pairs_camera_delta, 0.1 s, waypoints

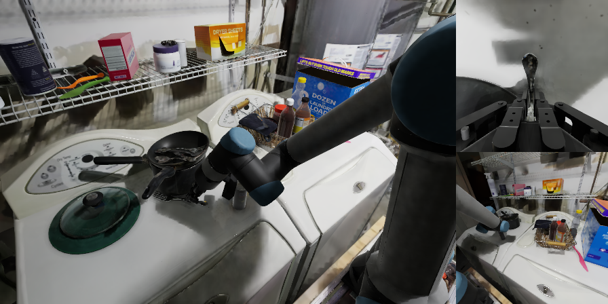R -119 141 724, -52 59 62, -21 62 -76, 7. Camera 561, 2 -81 -59

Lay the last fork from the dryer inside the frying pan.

position x=+8 y=-10 z=-10 grip=-7
